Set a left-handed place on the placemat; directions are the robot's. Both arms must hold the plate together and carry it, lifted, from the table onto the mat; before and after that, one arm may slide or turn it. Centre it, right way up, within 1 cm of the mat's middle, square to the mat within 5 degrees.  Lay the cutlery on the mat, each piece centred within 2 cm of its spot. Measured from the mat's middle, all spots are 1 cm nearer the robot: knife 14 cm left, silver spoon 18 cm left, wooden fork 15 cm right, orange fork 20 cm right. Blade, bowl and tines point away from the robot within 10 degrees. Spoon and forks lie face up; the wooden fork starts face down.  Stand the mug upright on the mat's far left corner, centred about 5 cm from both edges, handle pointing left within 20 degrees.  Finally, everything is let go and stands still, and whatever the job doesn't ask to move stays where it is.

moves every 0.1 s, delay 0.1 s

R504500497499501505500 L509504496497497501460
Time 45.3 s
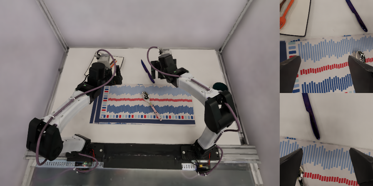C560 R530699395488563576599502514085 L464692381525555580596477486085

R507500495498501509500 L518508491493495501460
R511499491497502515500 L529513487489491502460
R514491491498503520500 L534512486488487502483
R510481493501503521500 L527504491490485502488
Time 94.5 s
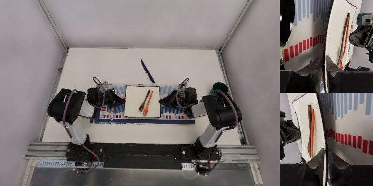C560 R530728363427543554546588492007 L477728362577541550544410505006

R500489500506500503493 L501494505505498500495
R500489500505500503493 L501495505505498500495
R500490500505500503493 L501495505505498500495
R500490500504500503493 L501496504504498500495
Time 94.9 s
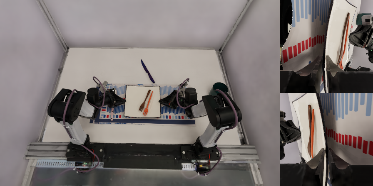C560 R530727363427542554546589494007 L477727363577540550544410504006

R499491500503499502493 L500497504503498500495
R498492500502499502493 L499498504
R498493500 L499499504
R498494500 L499500503
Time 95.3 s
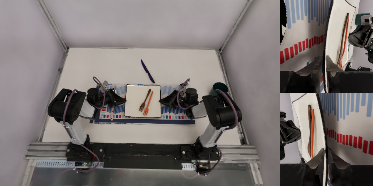C560 R530727363427540556545589496007 L478726363577538552544410501006

R498495500 L499501502
R498496499 L499501502
R498497499 L498502501
R498497499 L498503501
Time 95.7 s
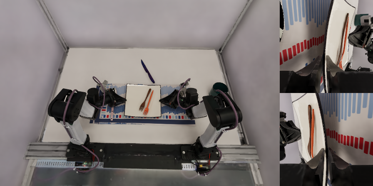C560 R531726363427539556545589496007 L478725363577537552543410500006

R499498499 L498503501
R499498499 L498503500
L499503500
R498499499 L499503500
L499503500
L499503500
R498501499 L498505498
R497502498500498501494 L497508496499499501495
R497502498 L496508496
R496504498 L496510495
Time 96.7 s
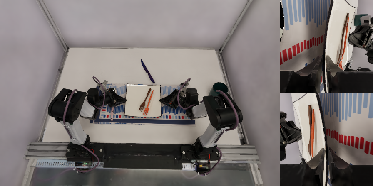C560 R531726363427539557545589496007 L478726363577537553543410501006

R496507498 L497511496499499502495
R496509499 L498512496
R496511499 L497513496
R497508499 L497510498
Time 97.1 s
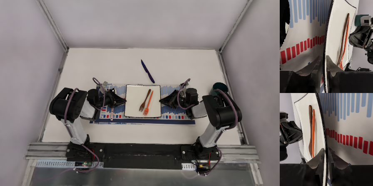C560 R531727363427539556544589495007 L478727363576538552543410502006

R497505500 L497507498
R497502500503498500494 L497505498
R497502500503498500494 L497504499
R497502500 L497504499
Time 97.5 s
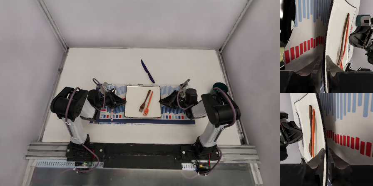C560 R530728363427540555544589495007 L477729362576538552543410503006

R497502500 L498504498
R498502499 L498504498
R498501499 L499504498
L499503499
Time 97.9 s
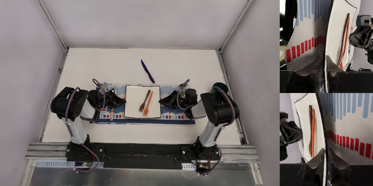C560 R530728363426539555544590495007 L477729362576538553543410503006

L499502499
L499502499
hold
hold
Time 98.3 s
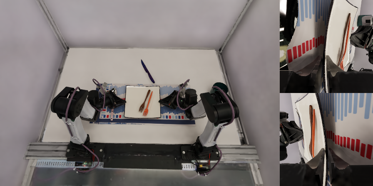C560 R530728363426538556544590497006 L477729362575538553544410502006

hold
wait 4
R500501499499500500514 L500501499500500500514
R500501499499500500513 L500501499500500500514
R500501499499500500512 L500501500499499499512
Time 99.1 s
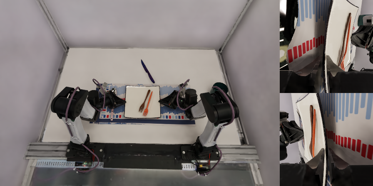C560 R530728363426537555544590498012 L477730362575538553545411501013

R502504499497501499500
R502505499497501499500
R502505499497501499500
R502505499497501499500
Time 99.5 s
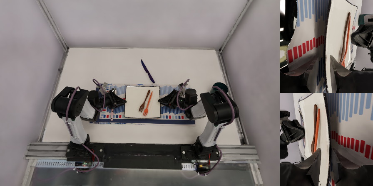C560 R529727363425536555543590500019 L477730362575538553545411500019

R511502499497501499500 L492497499
R520499499497501499500 L483495500
R527495498 L474490500
R532491499 L469487500
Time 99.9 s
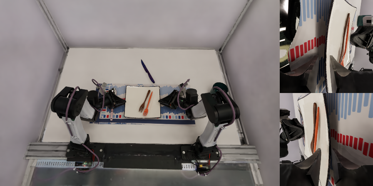C560 R531727363425537555543590499019 L475729363575538554544410502019

R528485496 L473474497
R523480494497499499500 L480463493501505501500
R515485495496499499500 L493454492500507503500
R508492497496499499500 L502452494499508506500
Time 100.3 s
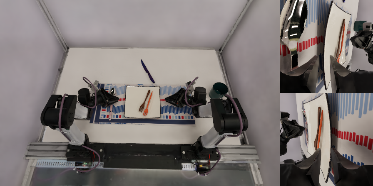C560 R539720363426535557543590500019 L466721363573537558544410503019

R504502498495500499500 L508460495496508507500
R503507498494500499500 L516478494492510513500
R503505500496501499500 L523495492490511518500
R504503502497501500500 L527504494489512524500
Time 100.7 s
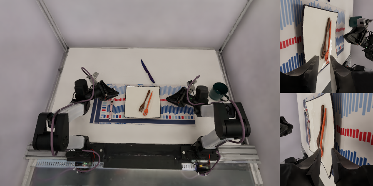C560 R540719362425537555543590500019 L469707365574541553549413497019

R503502503 L526506496492512526500
R503501503 L523509498492511528500
R502501502 L521511498493510529500
R501502501 L520509498493510530500
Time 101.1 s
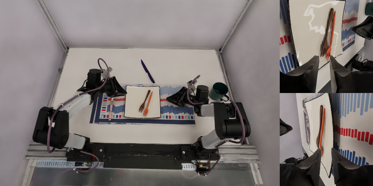C560 R541719362425537555544590498019 L480707365570560539567426495019

R500502500 L519506498495511529500
L518504498495511529500
L516504498495511529500
L516504497495511529500
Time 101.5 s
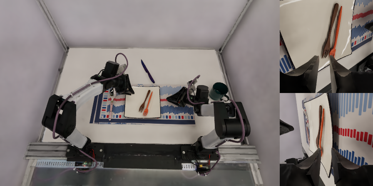C560 R541719363425538555544590497019 L490709366557578528582444488019

L515502496495511529500
L514501495495511530500
L513500495495512530500
L511499494494512530500
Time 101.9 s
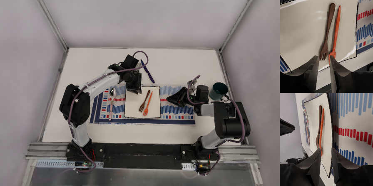C560 R541719363425538555544590497019 L501710368539590519591465479019

L509499493494512530500
L505503491494511530500
L501506490494510528500
L493506488494508524500
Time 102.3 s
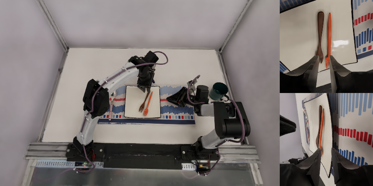C560 R541719363425538555544590497019 L511712370520597513594485469019

L485507488495505518500
L481506488496503513500
L481503492498501508500
L485503495499501506500
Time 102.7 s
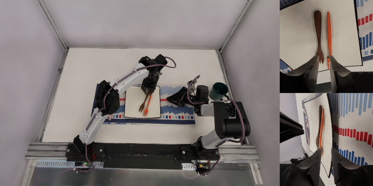C560 R541719363425538555544590497019 L512716368507599508593497464019

L488504495499501505500
L493500499
L494500500
L494501500
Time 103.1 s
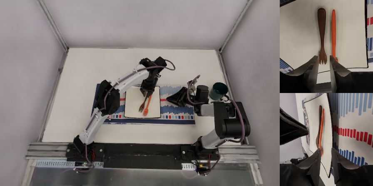C560 R541719363425538555544590497019 L510720366503600506593499464019

L495498500
L495493501
L496491501
L495491500
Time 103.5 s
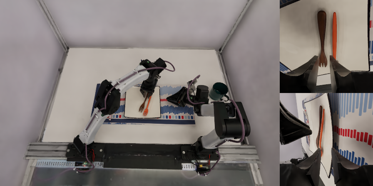C560 R541719363425538555544590498019 L510722366503600506593500464019

L494491499
L494491499
L495491499
L496491499
L496491498
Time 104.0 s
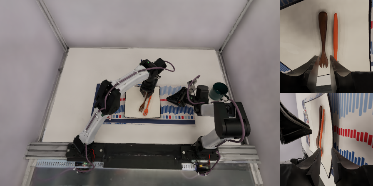C560 R541719363425537555544590498019 L510722367502600507593501463019

L497491498
L498492498
L498494499
L499498499
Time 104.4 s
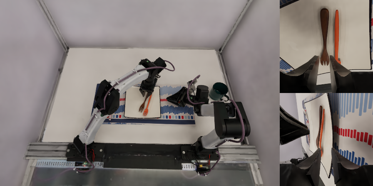C560 R541719363425538555543590498019 L509720367502600507593501463019

hold
hold
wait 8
L500509500
L500516500
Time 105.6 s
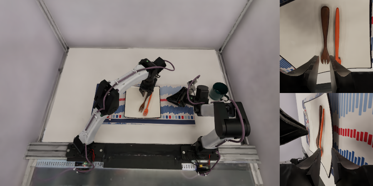C560 R541719363425538555543590497019 L509719366501600507593501463019

L501515501
L504512504501500497500
L507509507503500496500
L506510506502500496500
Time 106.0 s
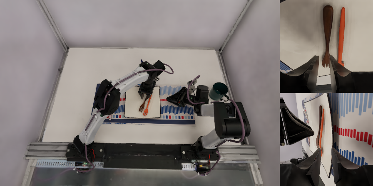C560 R541719363425538555543590497019 L507725365499600504593503463019

L506507506502500496500
L507505506503500496500
L507505506503500496500
L506506505502500497500
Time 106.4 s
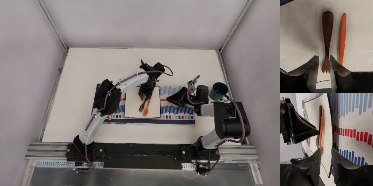C560 R541719363425538555543590497019 L507729365499600505593503463019

L506505506502500496500
L506503506502500496500
L505503505502500497500
L505500505502500497500
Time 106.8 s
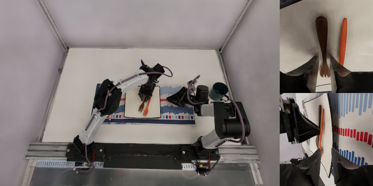C560 R541719363425538555543590497019 L507731365499600505593502463019

L505500505502500497500
L505500505502500497500
L505500505501500497500
L505500505
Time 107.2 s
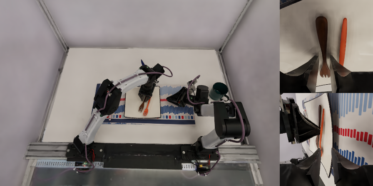C560 R541719363425538555543590497019 L507731365500600505593502463019

L505500504
L504500504
L503500503
L502500502
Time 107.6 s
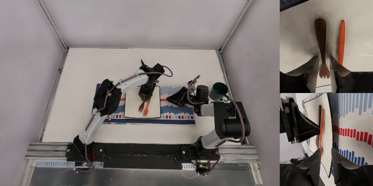C560 R541719363425538555543590497019 L508731366501600506593501462019

hold
hold
hold
hold
L499500499500500501482
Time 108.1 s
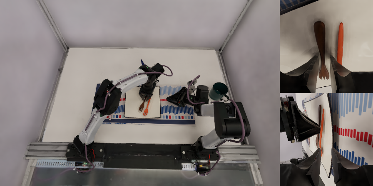C560 R541719363425538555543590497019 L508731366502600507593500463019

L499500500500500501482
L499500499500500501489
L500500499500500501494
L500500499500500501494
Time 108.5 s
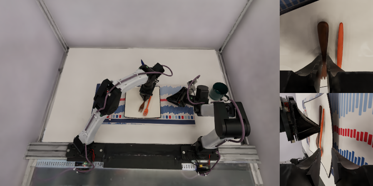C560 R541719363425538555543590497019 L509731366503600507593500463007

L499500500500500501494
R498488501498499500500 L499488499
R495475502495499500500 L499476499
R490471505490497501517 L498463498
R486467510488496502517 L495456496500501501494
R482475508485494502512 L491458492499501503494
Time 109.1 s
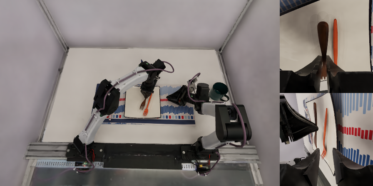C560 R540715364425540553543590494029 L511723368505599509593499463007

R480486502479494503500 L487458491501503503494
R479492500476493503500 L486454491504505501494
R480495500477494503500 L486455493506506500494
R477492501475493503500 L487458496512509497494
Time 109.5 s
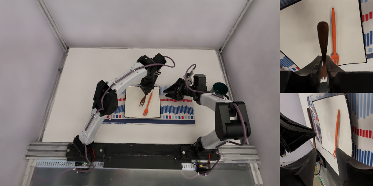C560 R535710367422545543542589483035 L510712368506599511592499461007

R475489501473492504500 L488463499518511494494
R472486503471491504500 L488476501522513493494
R471486502470491505500 L493486506524514491494
R471486499468491505500 L501492514527515489494
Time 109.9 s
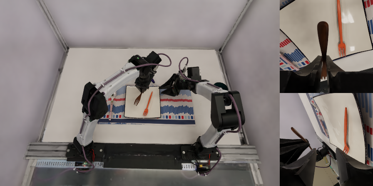C560 R528708371418551527542585467035 L503703365511597521588500453007

R472485497467491505500 L505496517527515488494
R472483496467490505500 L507495517528516488494
R472482495467490505500 L508492517529516487494
R472481494466490505500 L508488518530516486494
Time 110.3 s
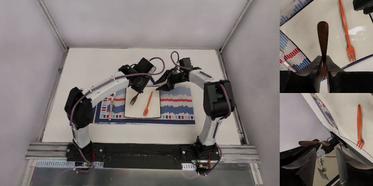C560 R520705376415552507542576450035 L500704366523590537581503442007

R472480493465490505500 L507487518530515486494
R473479493465490505500 L507486518530515486494
R474478492466490505500 L507486517530515486494
R477478489469491505500 L506485517529515485494
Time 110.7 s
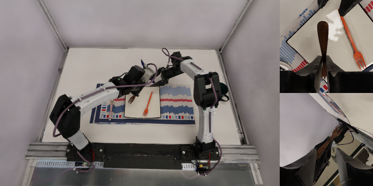C560 R512703380414549486545562435035 L499705367537577551572510432007

R481478487471492504500 L505484517529515485494
R488479484478495503500 L505482517529516484494
R493480485484497503500 L506481514529517484494
R497482485489498502500 L506480512530518484494
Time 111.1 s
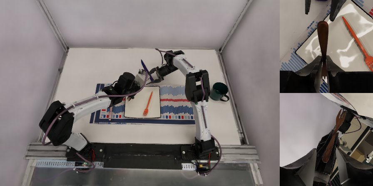C560 R507702381414543472548549427035 L496706369550561561565519427007

R498483489493499502500 L507478511530518484494
R497484491495499502500 L507476510530518484494
R497485492496499503500 L506474508531518484494
R497486493497499502500 L505475506531518484494
